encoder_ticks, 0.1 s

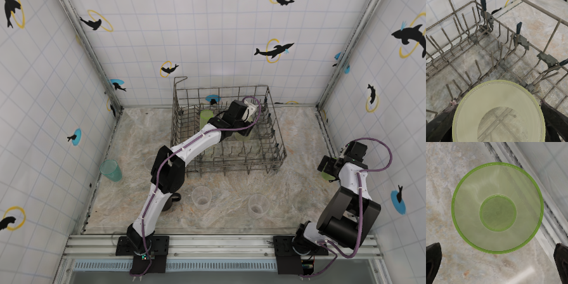R joints -33 79 49 -31 -1 0, 276 -485 106, 41 -26 -87, -54 -84 0, 96. L joints -43 133 122 -26 -3 2, 485 -119 187, 63 -48 -61, -65 -76 -6, 64. Camera -171 15 971, 57 2 -82, 0 -100 -2
1674,2946,2603,1698,2039,2045,96,1556,3561,3431,1747,2014,2070,64

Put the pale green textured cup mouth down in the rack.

1674,2961,2583,1733,2039,2046,96,1548,3523,3407,1779,2002,2078,59
